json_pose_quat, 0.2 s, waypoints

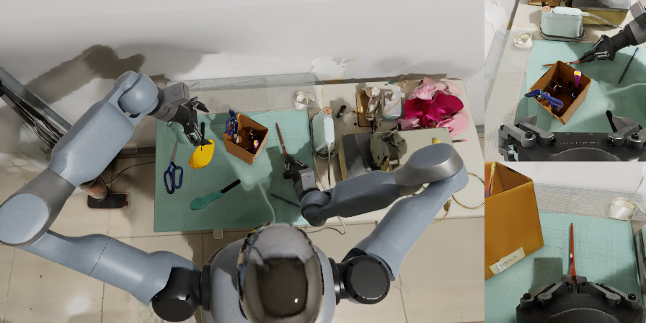R 430 -122 25, 77 17 -62, 22 -98 0, 6. L 450 138 284, 4 -50 -87, -100 -7 0, 103. Camera 37 49 1267, 29 0 -96, -5 -100 -1
{"right": {"position": [0.430, -0.122, 0.025], "rotation": [0.047, -0.895, -0.098, -0.433], "gripper": 0.006}, "left": {"position": [0.450, 0.138, 0.284], "rotation": [0.175, 0.708, -0.658, 0.188], "gripper": 0.103}}

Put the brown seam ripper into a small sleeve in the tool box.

{"right": {"position": [0.430, -0.120, 0.049], "rotation": [0.049, -0.893, -0.097, -0.436], "gripper": 0.000}, "left": {"position": [0.449, 0.138, 0.283], "rotation": [0.177, 0.707, -0.657, 0.192]}}
